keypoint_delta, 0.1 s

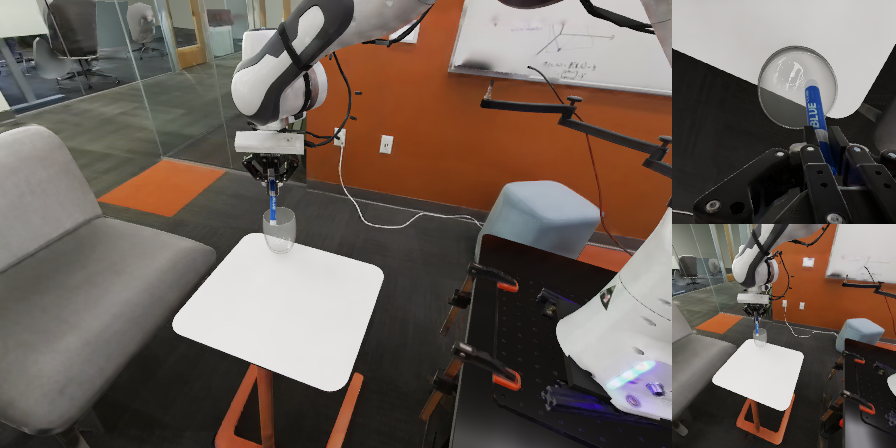R -135 411 667, -2 100 2, -100 -2 -9, 16. Camera 593, 4 61 79, 100 -6 0

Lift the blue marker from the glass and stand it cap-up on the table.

R511442463490499500521500509
